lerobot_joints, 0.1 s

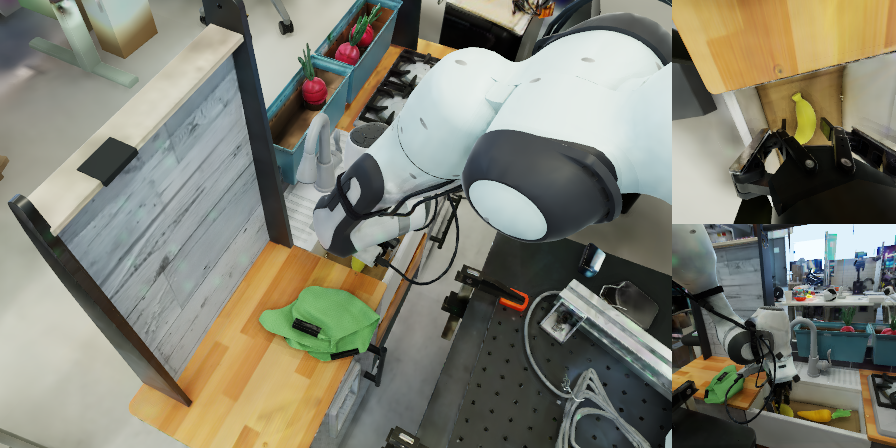R joints -7 73 -12 -89 29 159 59, 567 -212 -62, -2 -1 -100, 99 -13 -1, 57. Camera 338 324 857, 28 -51 -81, -87 -48 0
{"j1.pos": -7.3, "j2.pos": 73.1, "j3.pos": -11.5, "j4.pos": -89.2, "j5.pos": 29.4, "j6.pos": 159.3, "j7.pos": 59.1, "grip.pos": 68}

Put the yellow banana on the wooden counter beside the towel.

{"j1.pos": -8.4, "j2.pos": 75.1, "j3.pos": -10.8, "j4.pos": -86.3, "j5.pos": 29.6, "j6.pos": 159.3, "j7.pos": 58.8, "grip.pos": 63}
